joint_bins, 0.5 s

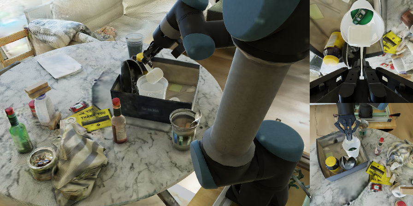R joints -220 -99 133 -149 -66 140, 494 -105 231, 57 6 -82, -10 99 0, 3. Camera -57 548 715, 49 -61 -62, -79 -62 0

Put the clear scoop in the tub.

128 170 152 62 128 128 0
